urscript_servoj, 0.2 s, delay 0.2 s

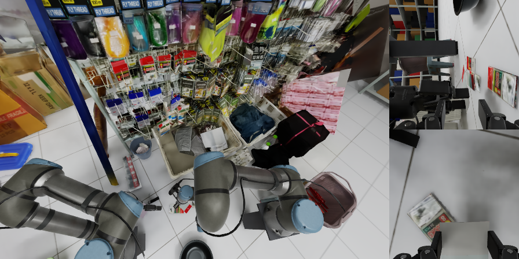R joints -8 -159 -115 9 91 42, 196 90 78, 2 10 -99, 65 -76 -6, 59. L joints -29 -181 -128 -41 70 267, 169 230 114, -17 -97 -17, 3 17 -98, 44. Camera 49 112 1250, 53 -16 -84, -16 -98 8
servoj([-0.1379, -2.7674, -2.0071, 0.1562, 1.5918, 0.7275]) # right
rq_move(84) # right
servoj([-0.5049, -3.1642, -2.2351, -0.7121, 1.2213, 4.6533]) # left
rq_move(127) # left

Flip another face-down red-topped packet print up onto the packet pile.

servoj([-0.0312, -2.7221, -1.9254, 0.0853, 1.5486, 0.3232]) # right
rq_move(113) # right
rq_move(128) # left
